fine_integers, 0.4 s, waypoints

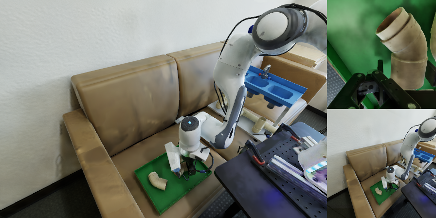R 317 280 55, -4 -14 -99, 96 -28 0, 63. Camera 29 642 820, 64 -40 -66, -47 -88 7
31684,27983,5482,24408,18310,-1789,6343

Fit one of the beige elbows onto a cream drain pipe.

31751,28066,5416,24393,18302,-1773,5876
